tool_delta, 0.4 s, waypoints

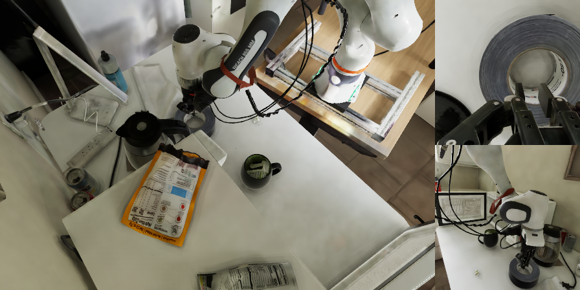R -76 840 566, 0 100 0, -70 0 -71, 23. Camera 922, 0 89 45, 100 0 0

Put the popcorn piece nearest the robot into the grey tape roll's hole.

R566434510502501504501
